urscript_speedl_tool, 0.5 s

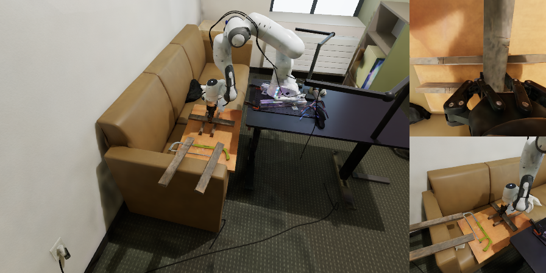R 52 1087 1354, 1 100 8, -26 8 -96, 49. Camera 1197, 0 68 73, 100 0 0

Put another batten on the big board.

speedl(in_tool([0.000, 0.001, 0.000, 0.00, 0.01, -0.01]), a=5)
rq_move(154)
